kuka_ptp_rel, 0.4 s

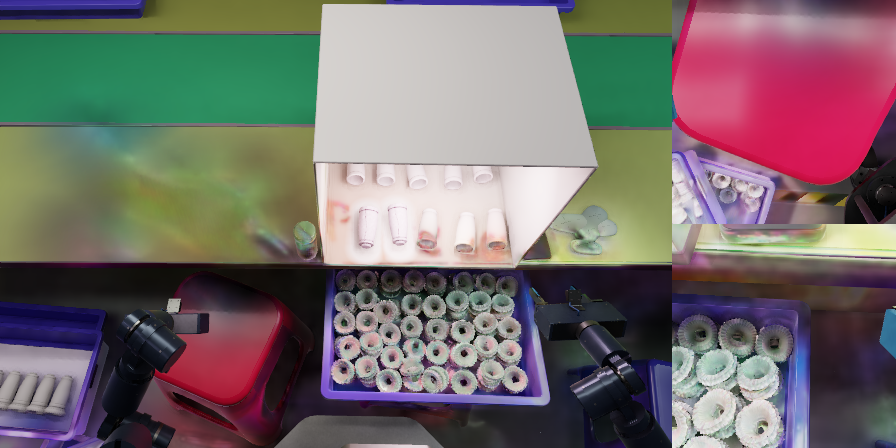R joints 112 -61 63 121 13 -81 -146, 472 -447 47, 76 6 -65, 7 -100 -1, 91. L joints -107 -76 115 -133 -16 127 -37, 399 431 1, 29 1 -96, 3 -100 0, 92. Camera 74 48 1158, 46 2 -89, 2 -100 -1

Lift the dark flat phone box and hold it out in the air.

R: PTP_REL {A1 -3.26, A2 -2.40, A3 -0.48, A4 -13.49, A5 -11.01, A6 25.06, A7 0.81}
